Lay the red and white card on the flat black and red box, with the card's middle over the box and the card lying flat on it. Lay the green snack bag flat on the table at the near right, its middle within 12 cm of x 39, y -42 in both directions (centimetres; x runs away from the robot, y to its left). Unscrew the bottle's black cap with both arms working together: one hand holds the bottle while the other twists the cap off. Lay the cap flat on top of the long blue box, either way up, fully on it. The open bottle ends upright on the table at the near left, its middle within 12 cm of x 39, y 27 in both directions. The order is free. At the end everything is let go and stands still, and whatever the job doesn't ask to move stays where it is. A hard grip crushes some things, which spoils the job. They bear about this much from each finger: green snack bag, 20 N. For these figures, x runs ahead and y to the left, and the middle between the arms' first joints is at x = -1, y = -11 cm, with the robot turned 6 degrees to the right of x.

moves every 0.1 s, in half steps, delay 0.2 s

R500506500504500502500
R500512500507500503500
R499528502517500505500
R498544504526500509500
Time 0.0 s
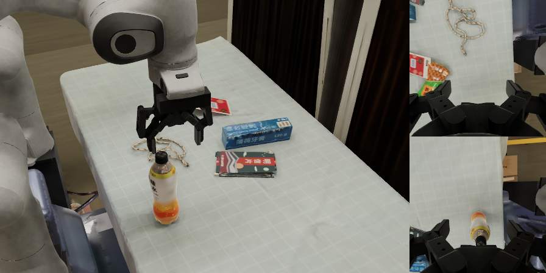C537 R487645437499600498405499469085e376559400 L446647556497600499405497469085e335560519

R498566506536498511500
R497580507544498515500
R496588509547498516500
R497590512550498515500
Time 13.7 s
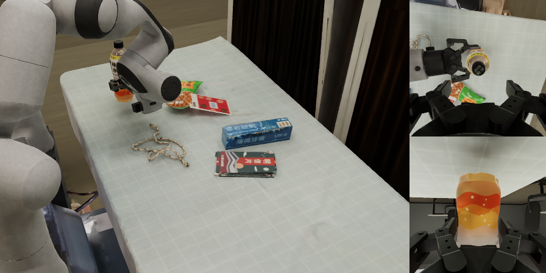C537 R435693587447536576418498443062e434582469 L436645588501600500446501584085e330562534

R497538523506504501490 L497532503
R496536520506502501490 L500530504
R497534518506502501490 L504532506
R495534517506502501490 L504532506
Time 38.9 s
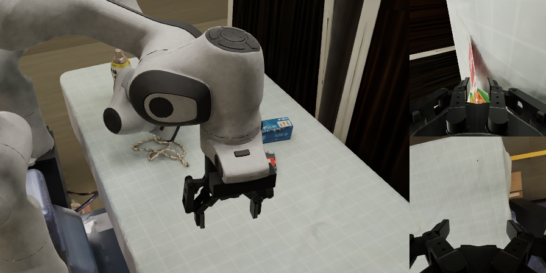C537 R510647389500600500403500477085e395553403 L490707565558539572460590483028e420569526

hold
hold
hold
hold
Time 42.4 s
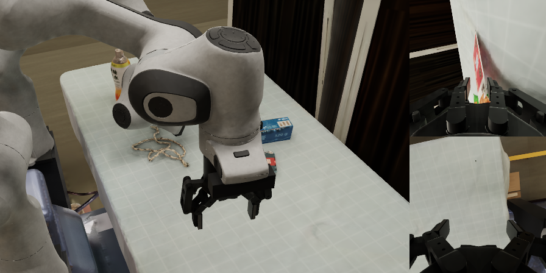C537 R510647389500600500403500476085e394553403 L495706572557538573461591483028e422570529

L516510503497504503472
L514504504497504501475
L511502505499504502484
L509498504499504502493
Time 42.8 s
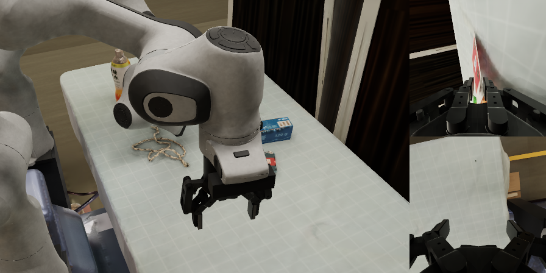C537 R510647389500600500403500476085e394553403 L496707572557538573461590483008e422570529

L506498502
L502492501
L500484500
L496466498496502505497
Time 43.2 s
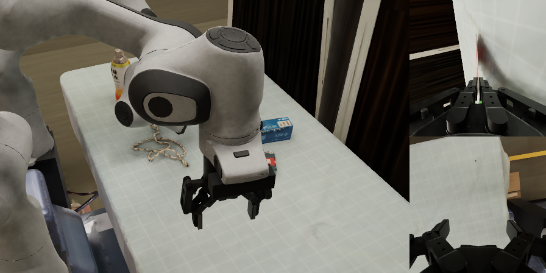C537 R510647389500600500403500476085e394553403 L497704572558537573462591484003e421569530

L491450496496502505497
L488428497
L485410495
L480402496
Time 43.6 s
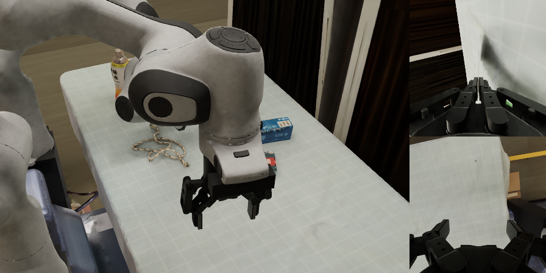C537 R510647389500600500403500476085e394553403 L498700572558538572461591484002e417567530

L478402495
L478412495
L477424497
L478452499
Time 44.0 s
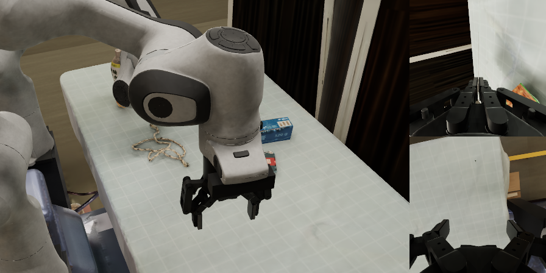C537 R510647389500600500403500476085e394553403 L498686571559538572461591484002e405560531

L480474500
L482492501
L486502503
L488504503
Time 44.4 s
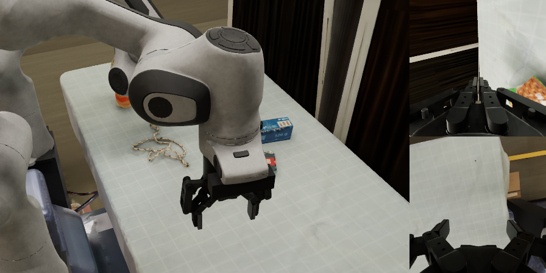C537 R510647389500600500403500476085e394553403 L497679570559538571461591484002e398557531

L490502502
L492500503
L495498502
L497496501
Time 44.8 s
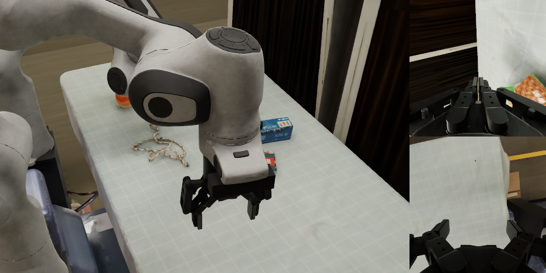C537 R510647389500600500403500476085e394553403 L496680570558539572460590484002e397556531

hold
hold
hold
hold
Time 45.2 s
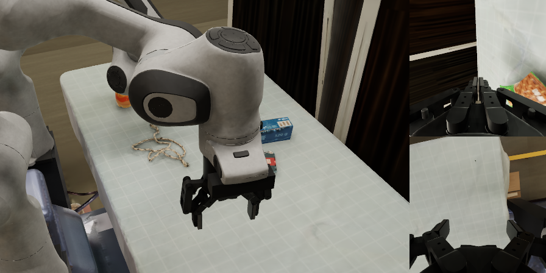C537 R510647389500600500403500476085e394553403 L495680570558539572460590483002e397556531

hold
L503502493
L506502485499500497498
L515502465496498494498
L523502447495498491498
L533500423493498486498
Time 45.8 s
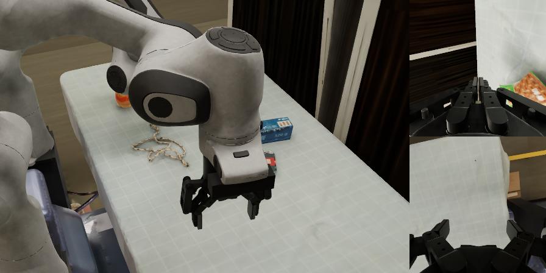C537 R510647389500600500403500476085e394553403 L495680570557540572460590482002e396556531

L543498410493498482498
L548500405492496479498
L548502405492496477498
L549508408492494477498
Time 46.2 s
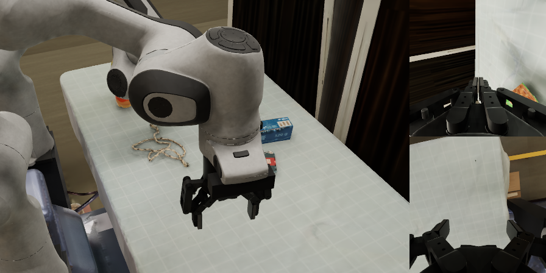C537 R510647389500600500403500476085e394553403 L498679560558541570463590478002e397556529

L548512410494492478498
L550514410494492478498
L551516409492492477498
L551516407492492477498
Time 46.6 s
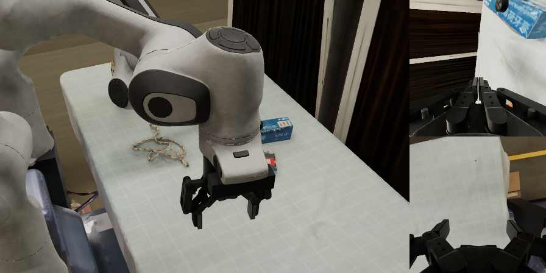C537 R510647389500600500403500476085e394553403 L503678545561540569471592472002e399557525

L550516406492492477498
L550516406493492475498
L548516405493492475498
L548516405492492477498
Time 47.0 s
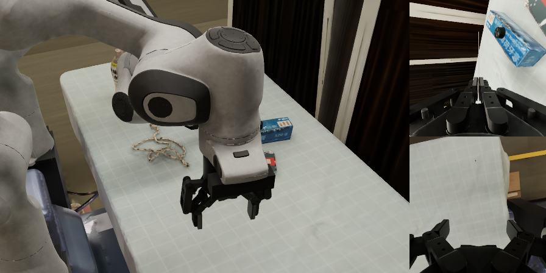C537 R510647389500600500403500476085e394553403 L508678533562538568478592468002e403560521

L548516405491492476498
L546522409491490476498
L545528412491490476498
L538546423492490477498
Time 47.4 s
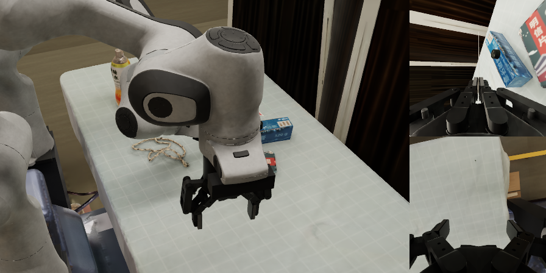C537 R510647389500600500403500476085e394553403 L513678520564536568487592463002e409563517

L535562430492490477498
L529582443492490477498
L525594452492490479498
L521576466495492482498
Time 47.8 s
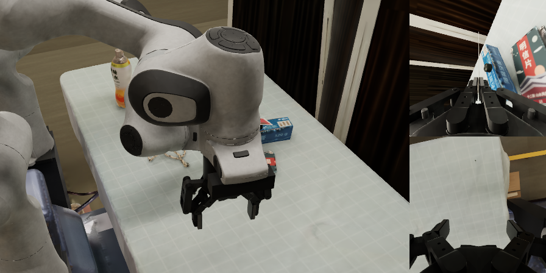C537 R510647389500600500403500476085e394553403 L518682508565534568496591458002e416569512

L519572471496494483498
L520562474498496484498
L520554474500498485498
L519550476500498485498
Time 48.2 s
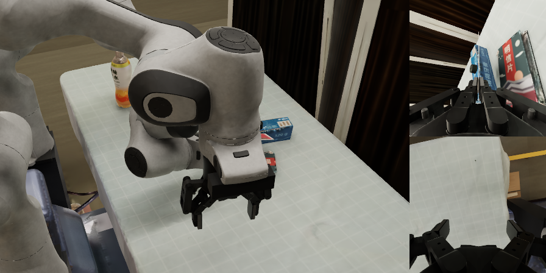C537 R510647389500600500403500476085e394553403 L519693505564535569500589455002e423575508

L518546477502500486498
L518540479502500486498
L517534481501502487498
L516530483501502487498
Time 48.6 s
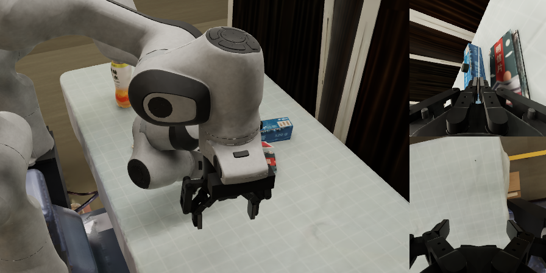C537 R510647389500600500403500476085e394553403 L519699504563535569501589454002e426579506

L516528483503502488498
L515526485503502488498
L513524484504502486498
L513524486504502486498
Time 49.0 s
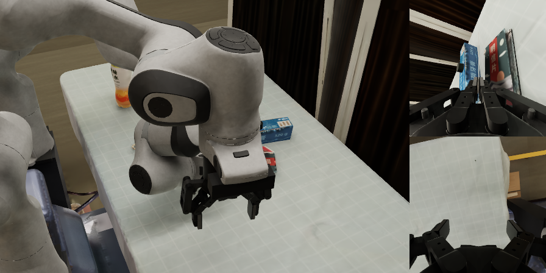C537 R510647389500600500403500476085e394553403 L520702503563535569501589454002e428582505

L513518486504502486498
L512514488503502488498
L514510489501502487498
L514508489501502487498
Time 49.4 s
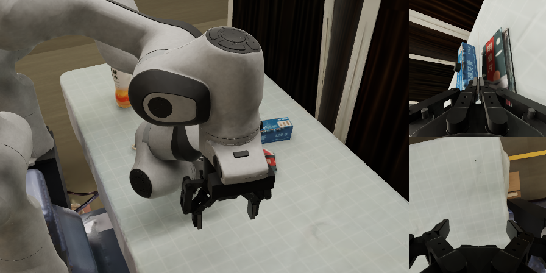C537 R510647389500600500403500476085e394553403 L520704503563535569501589454002e429583505

L512508488501502487498
L511510490503502488498
L508510491502502490498
L506510492501502492498
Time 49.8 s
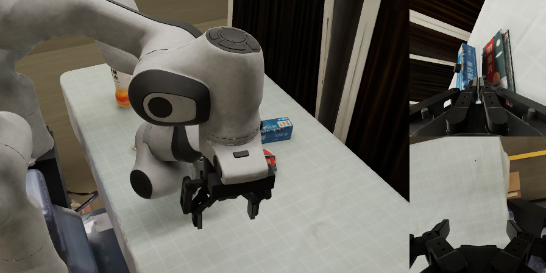C537 R510647389500600500403500476085e394553403 L521704503564533569503589454002e430584504

L504506495
hold
L502496501
L501494503
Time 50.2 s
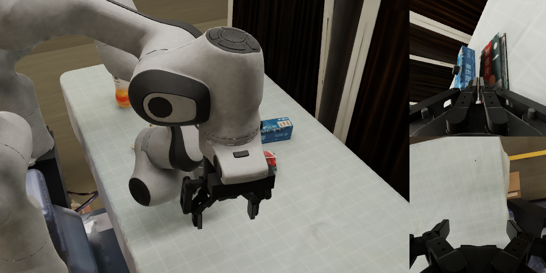C537 R510647389500600500403500476085e394553403 L521706501566530569506589455002e431586503

L499494502
L497496501
L497496501
L497496501
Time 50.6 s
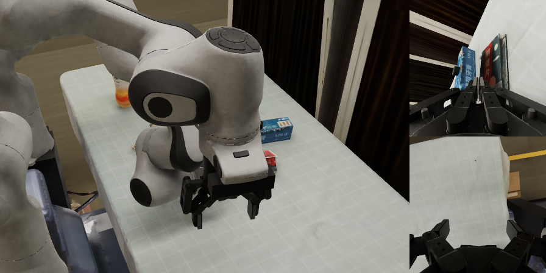C537 R510647389500600500403500476085e394553403 L522705501566530569507589455002e431587503

L497496501
L497496501
L497496501
L497496501
L497498501
L497498503
L495500502
L495500502
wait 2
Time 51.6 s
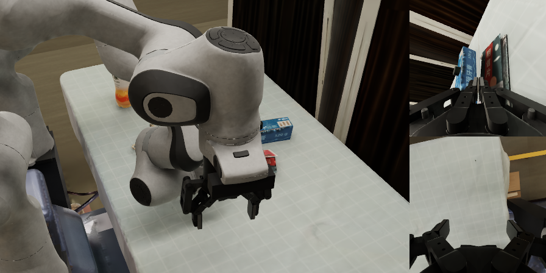C537 R510647389500600500403500476085e394553403 L522705502566530569507589455002e431586503

hold
hold
hold
L503502499499500502540
L503502499499500502540
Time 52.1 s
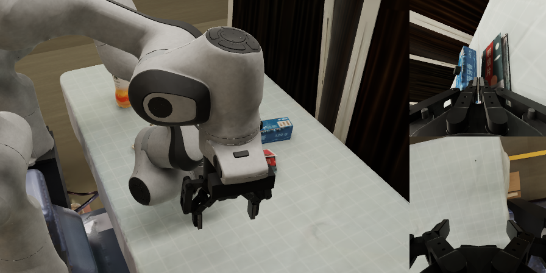C537 R510647389500600500403500476085e394553403 L521705502566530569507589455002e430586503

L503502499499500502539
L501502498499500502531
L501502498499500502523
L501502498499500502515
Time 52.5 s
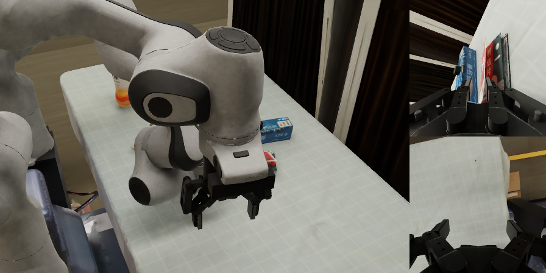C537 R510647389500600500403500476085e394553403 L521705502566530569507589455029e430586503

L503502499499500502507
hold
hold
hold
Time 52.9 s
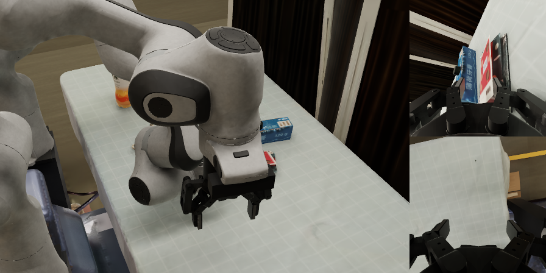C537 R510647389500600500403500476085e394553403 L521705502566530569506589455044e430586503

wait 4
L497502497
L496502494
L492502483
L488502477
L483498469
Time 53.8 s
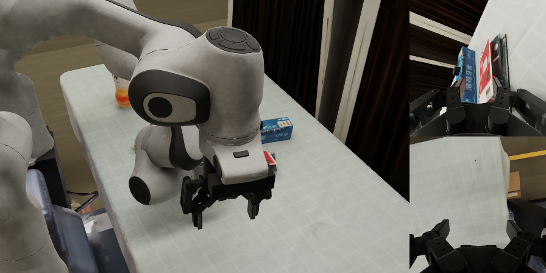C537 R510647389500600500403500476085e394553403 L521705501566531568506589454044e430586503

L481492463
L478478464
L477464468503494497500
L475448487500488496540
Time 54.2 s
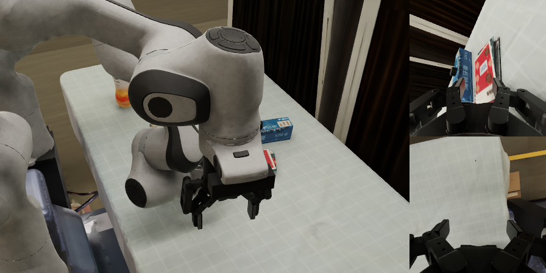C537 R510647389500600500403500476085e394553403 L519705495566533567504588453044e430585502

L475436502493482495540
L474430530485474495538
L471430553478468495530
L464440572472464494522
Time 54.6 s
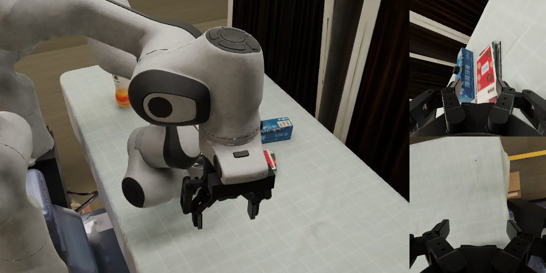C537 R510647389500600500403500476085e394553403 L518698493562536570508586449063e427581503

L460454583467462496514
L457470590463460495506
L453480593464460493500
L449488593462460492500
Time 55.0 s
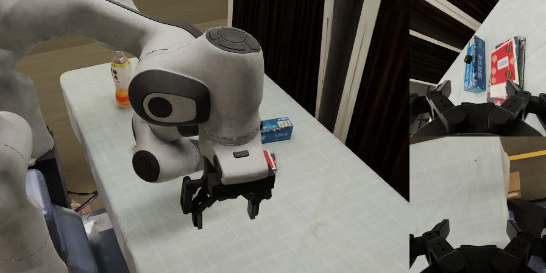C537 R510647389500600500403500476085e394553403 L516691502551544574517579441085e422575508

L446494594462460492500
L446496594465460491500
L446496594465460491500
L447496592465458491500
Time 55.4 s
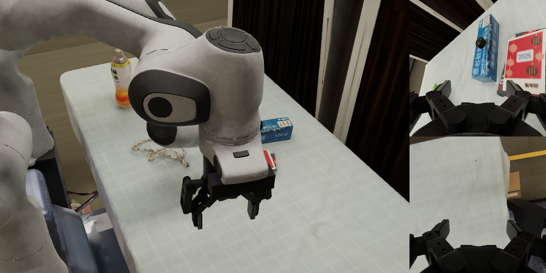C537 R510647389500600500403500476085e394553403 L511688517536559573532565431085e417568517

L447496592465458491500
L449496591465458491500
L448496591465458491500
L448498589464458493500
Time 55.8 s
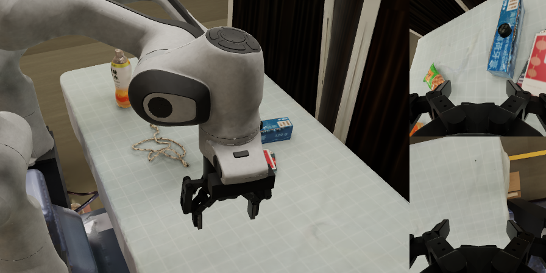C537 R510647389500600500403500476085e394553403 L507687530525569568545554429085e412564523

L448500589466460494500
L449504587465462496500
L449506587467464496500
L450510585467466496500
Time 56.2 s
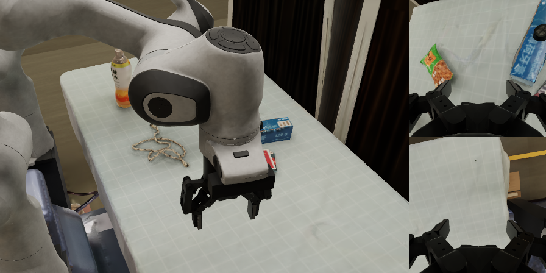C537 R510647389500600500403500476085e394553403 L502686545514581557564537432085e405560530

L451512583468466497500
L452514581468466497500
L452514580468466499500
L454516580466466498500
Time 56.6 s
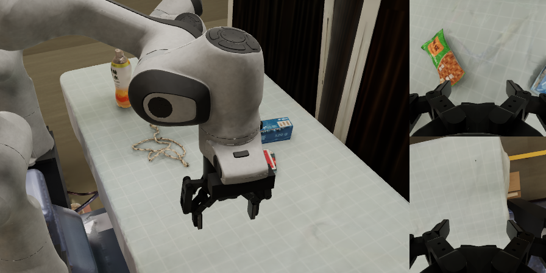C537 R510647389500600500403500476085e394553403 L498687558508588546574526438085e402558534

L455516579467466496500
L457516579467466496500
L457516579468466497500
L458516576468468497500
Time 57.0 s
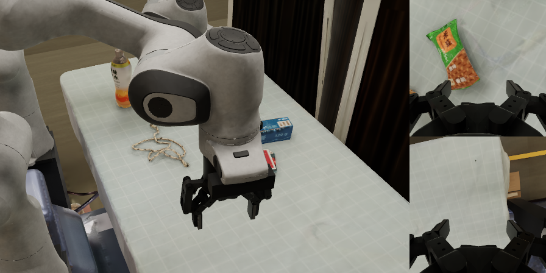C537 R510647389500600500403500476085e394553403 L493688572502595532585515449085e400558538

L463516571470470498500
L474514550477478499500
L482514540480480500500
L486516531482482501500
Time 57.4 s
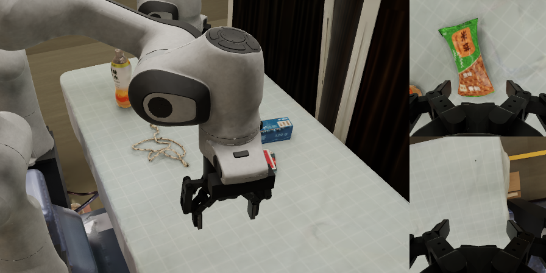C537 R510647389500600500403500476085e394553403 L487688586500599515593505463085e398558542

L488520528482484501500
L489522526483486504500
L490522518487490505500
L490522513489490506500
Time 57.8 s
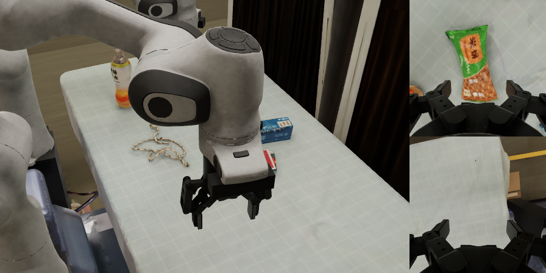C537 R510647389500600500403500476085e394553403 L486688591502600509595501469085e398558544

L492522508489492506500
L491520507488492508500
L489520510488492508500
L488520512488492508500
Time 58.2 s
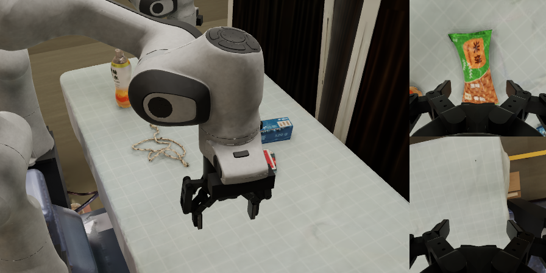C537 R510647389500600500403500476085e394553403 L485688595503600506596498474085e398559546

L489520510488492508500
L492520503491494507500
L493520497491496507500
L495518491492498508500
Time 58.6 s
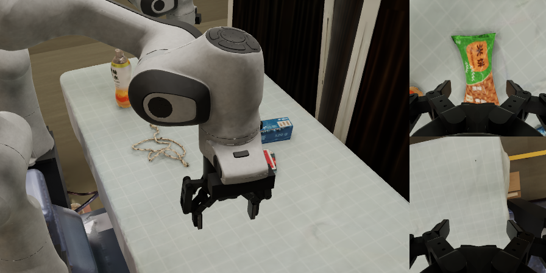C537 R510647389500600500403500476085e394553403 L484689598503600503597498477085e399559547

L495518491492498508500
L495518491492498508500
L497516492495498507500
L500512496
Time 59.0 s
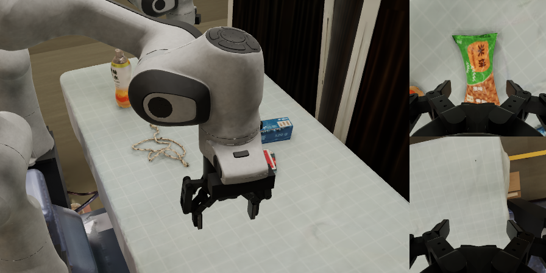C537 R510647389500600500403500476085e394553403 L484689597502600502597499477085e399559548

L501506498
hold
hold
L499496497
